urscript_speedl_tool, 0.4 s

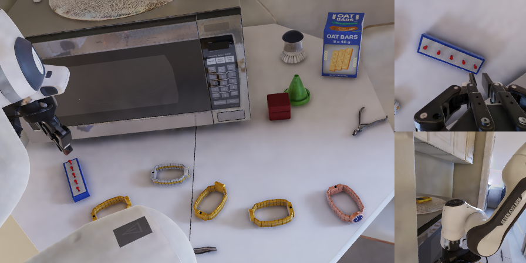R -404 621 698, 5 100 6, -73 0 68, 18. Camera 691, -10 66 74, 99 15 0

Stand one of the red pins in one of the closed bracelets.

speedl(in_tool([0.000, -0.002, -0.001, 0.02, 0.00, 0.01]), a=5)
rq_move(204)
